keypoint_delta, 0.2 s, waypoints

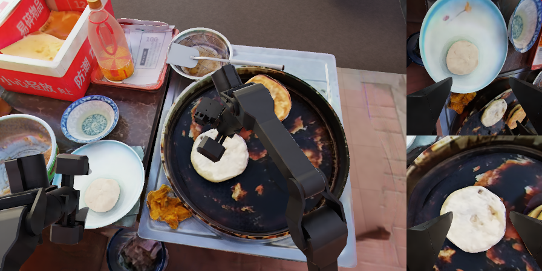R 36 645 338, -27 94 18, 49 -3 87, 86. L -278 614 169, 5 87 48, 9 -49 87, 86. Camera 753, 0 89 46, 100 0 0

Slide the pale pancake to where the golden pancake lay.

R495500498508502483489501502 L500500500500500500500500500
